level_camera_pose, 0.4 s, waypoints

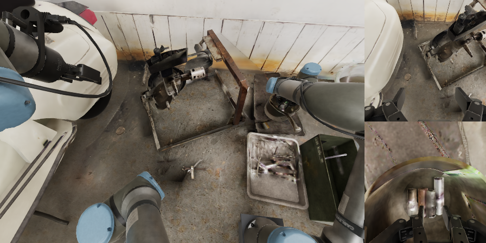R 607 851 583, 8 100 2, 92 -7 -38, 37. L -305 323 335, 4 87 49, 99 2 -11, 88. Camera 939, -5 87 50, 100 5 0
R652713396508600502592493462037 L424581334504587549599502489088

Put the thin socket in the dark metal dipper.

R650690395508600502592493462037
